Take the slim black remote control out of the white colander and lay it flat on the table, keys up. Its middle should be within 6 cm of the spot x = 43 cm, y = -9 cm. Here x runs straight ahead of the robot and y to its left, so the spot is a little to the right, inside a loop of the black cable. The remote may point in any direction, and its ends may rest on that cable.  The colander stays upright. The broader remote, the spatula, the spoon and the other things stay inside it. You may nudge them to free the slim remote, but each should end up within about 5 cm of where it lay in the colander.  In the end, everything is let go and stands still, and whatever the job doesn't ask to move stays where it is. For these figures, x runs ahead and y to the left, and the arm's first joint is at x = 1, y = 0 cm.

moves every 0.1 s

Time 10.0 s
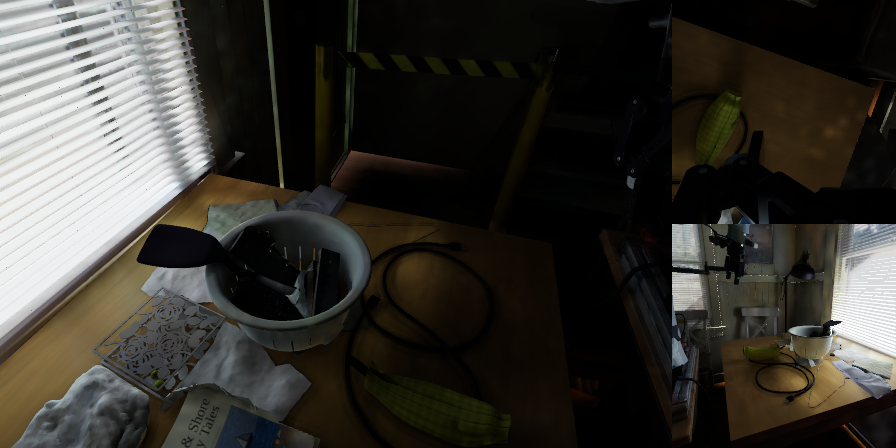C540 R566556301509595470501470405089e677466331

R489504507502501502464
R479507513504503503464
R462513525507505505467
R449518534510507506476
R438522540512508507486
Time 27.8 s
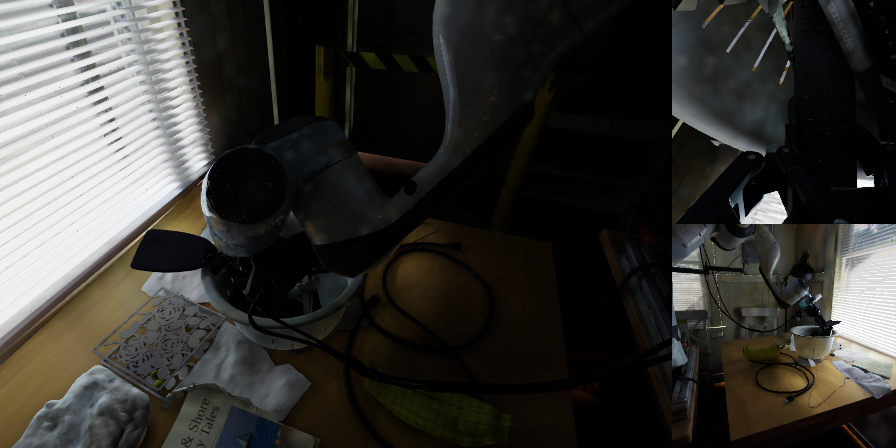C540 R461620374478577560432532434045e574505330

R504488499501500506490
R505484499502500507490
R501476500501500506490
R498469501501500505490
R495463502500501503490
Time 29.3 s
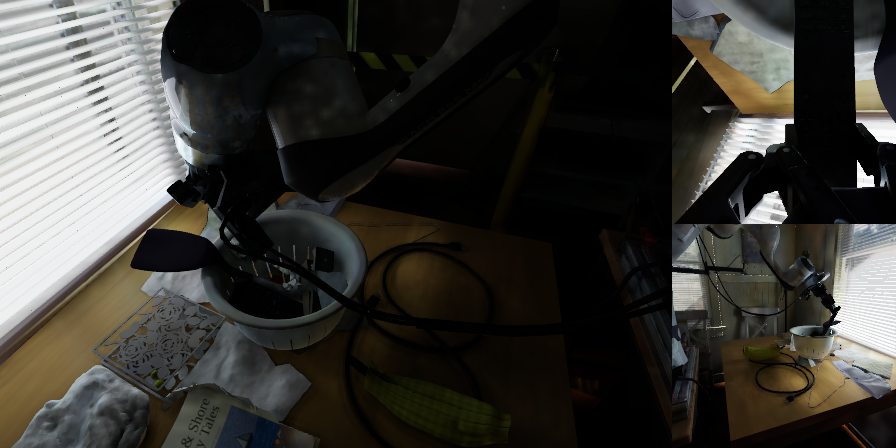C540 R452591378472579554437528427045e580495334

R520455502488490488490
R521462499489491489490
R520469496491492491490
R517481494494495493490
R514490493496498495490
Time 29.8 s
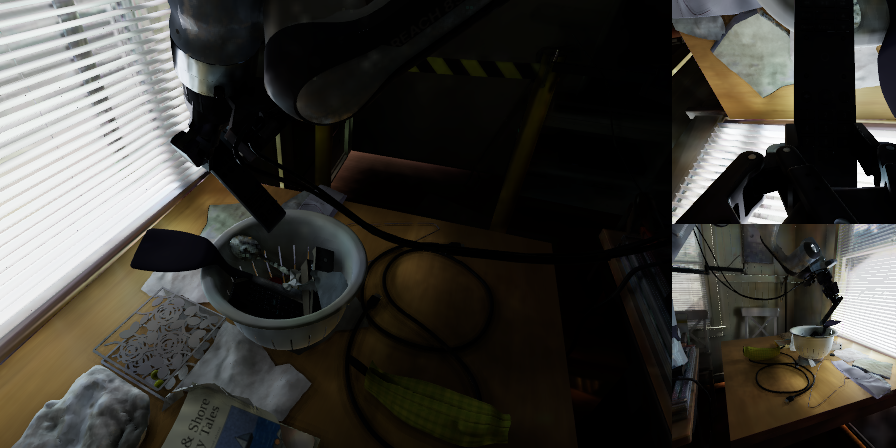C540 R456579380475587543448525419045e585489340

R512496493498499497490
R511498494
R510497495
R510496496
R510496497
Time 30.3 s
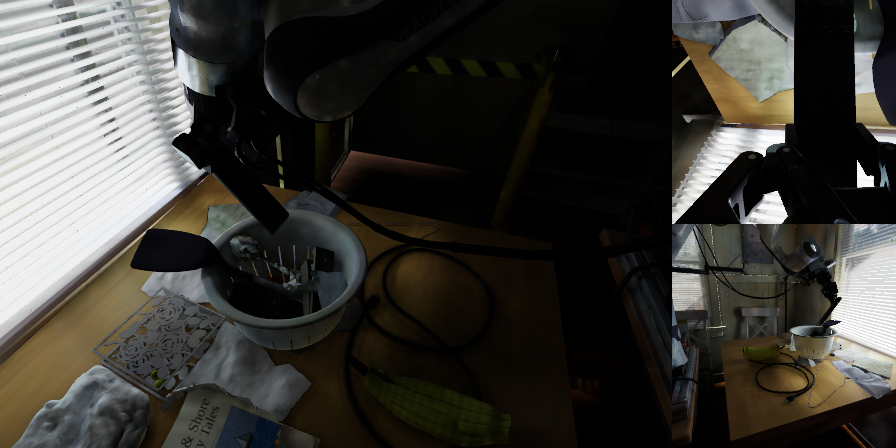C540 R457580379476588541449525418045e586488340

R508495499
R506496500
R503498501
R501500501
hold
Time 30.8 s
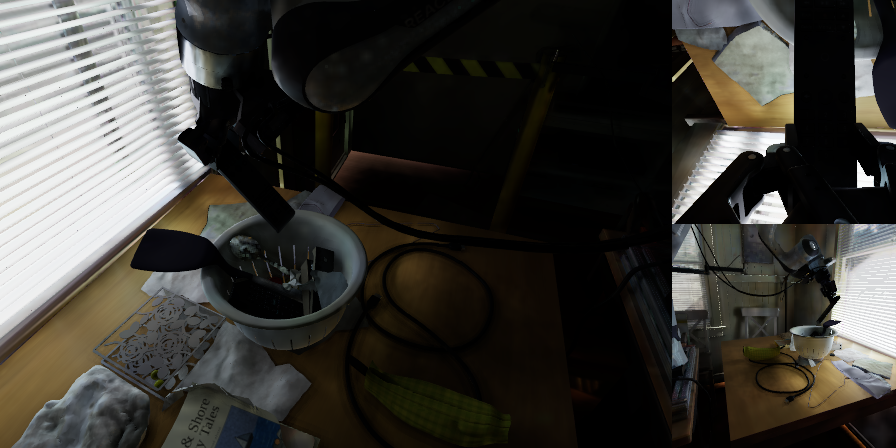C540 R459578378477588541449525418045e588486340

R498501501
R498501501
R497500501
R497500501
R497500501
R497500500
R497500500
R497500500
R510505502497502498490
R523509504494503496490
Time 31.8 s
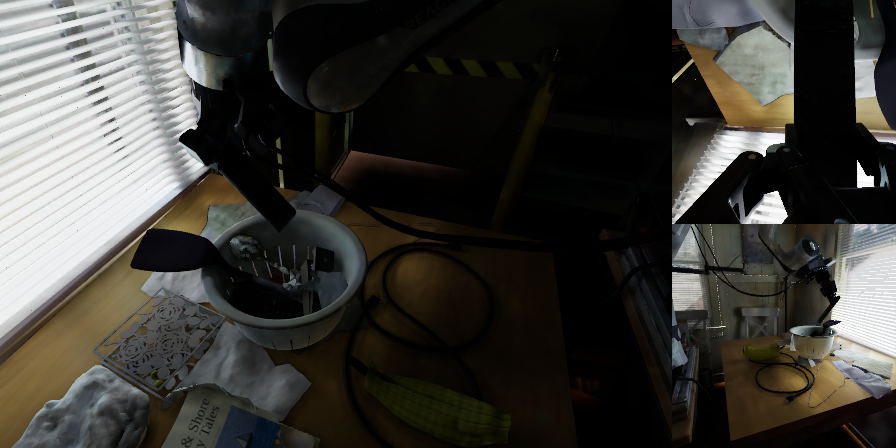C540 R459579379478589541449525418045e588486341

R546516508489505493490
R565520509485505490490
R582521510482506488490
R591520509481506487490
R596519507480506486490
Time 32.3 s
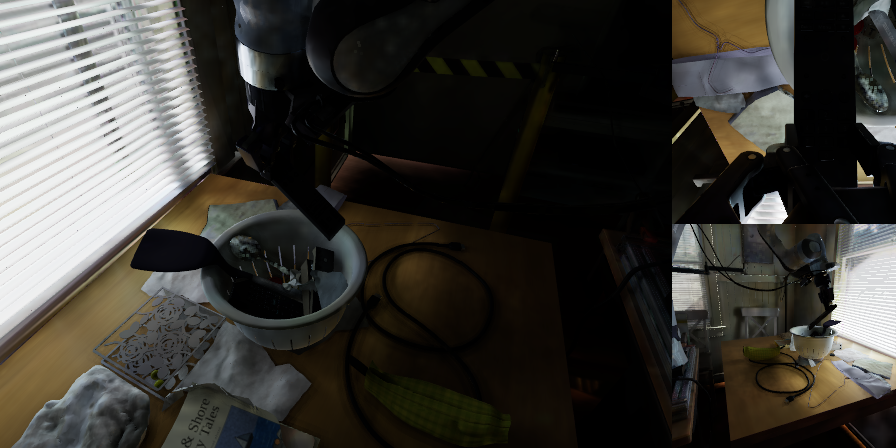C540 R480588385492596526445518418045e595481345

R597519505480506486490
R596520504480507487490
R594520503480507487490
R590523503480507488490
R585525502480507489490
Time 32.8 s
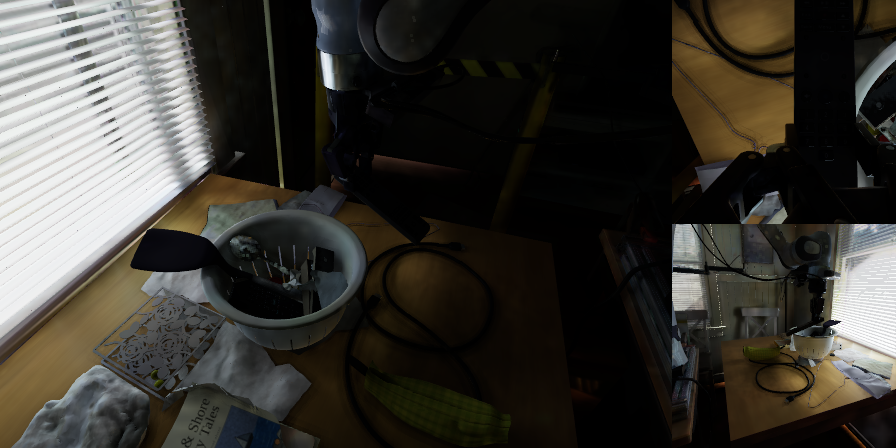C540 R513598389512599503441510420045e604475350

R574531502482507490490
R565537501483506491490
R552545500485506492490
R541553500486506493490
R529564500488505494490
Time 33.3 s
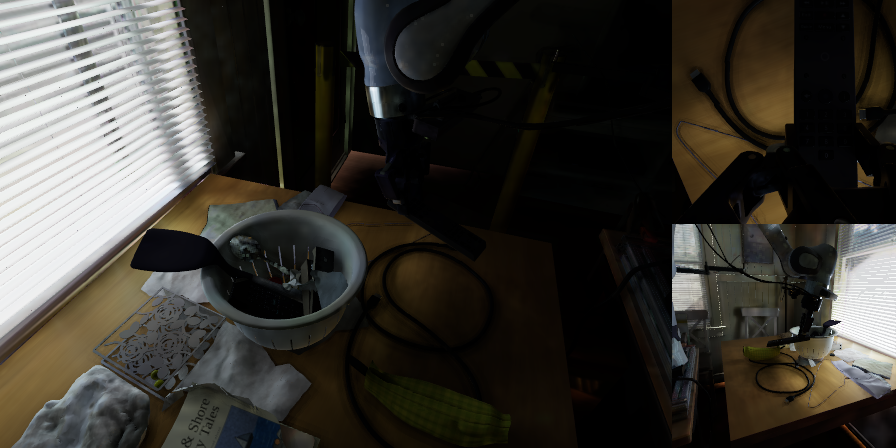C540 R536613390524596484436503423045e605477356

R520573501489505494490
R511575502491505496490
R505574504492505497490
R499565506493504498490
R496556507494504498490
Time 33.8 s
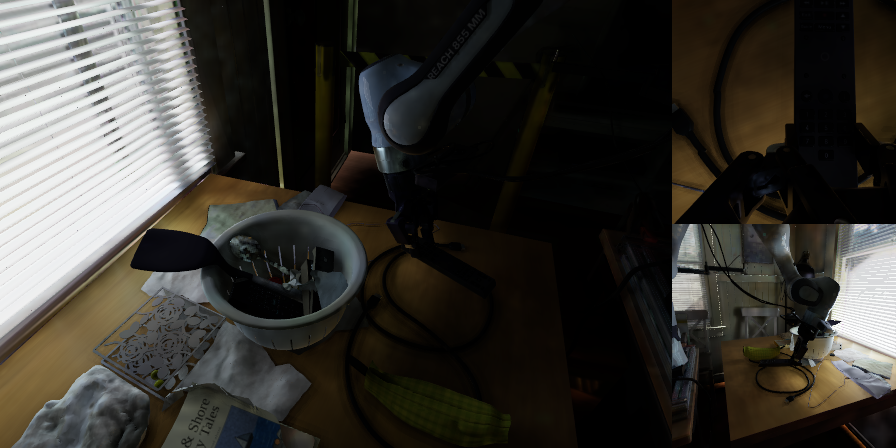C540 R544638389530591473434500425045e595489364

R494543508496504499490
R492534508497503500490
R491527507499503501490
R491523507499503502490
R492520506499503502490
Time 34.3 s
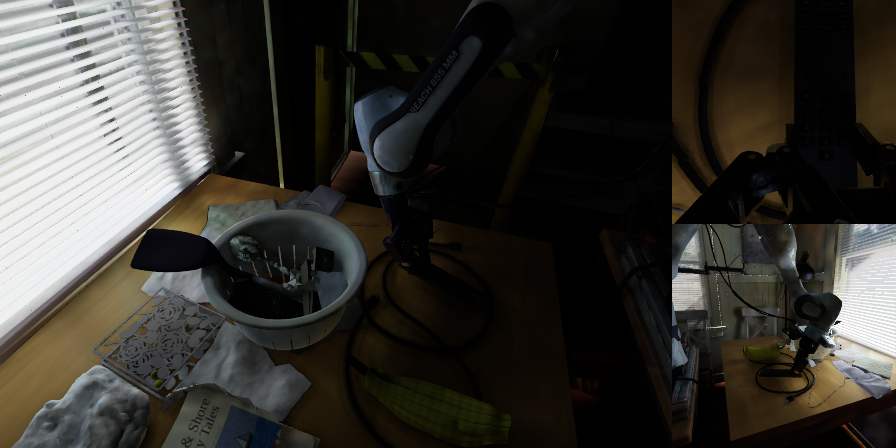C540 R544649389532590470433499426045e589497369

R493519505499502502490
R494515506
R494511505
R494507505500503502490
R495504505500503502490
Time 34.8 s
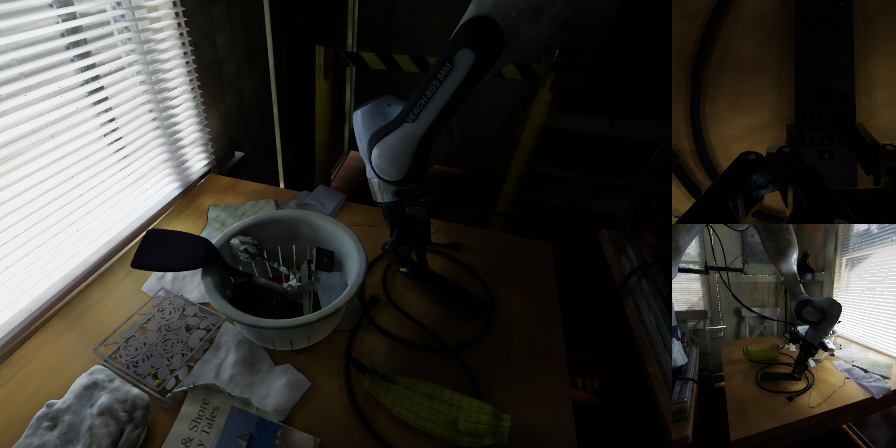C540 R544652389531590470433498425045e588500370

R495503505500503502490
R497503505
R498503504
R499503502
hold
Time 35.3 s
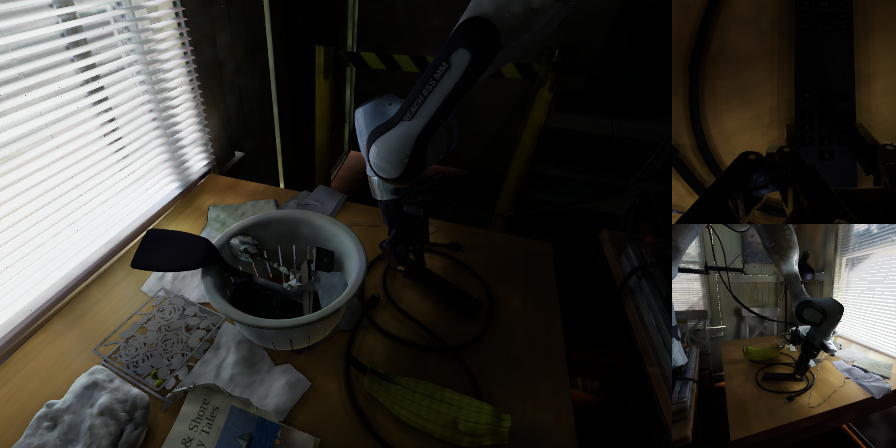C540 R543653391529590469432497427045e588501370

hold
hold
hold
hold
R500499499500500499522
R500499499500500499522
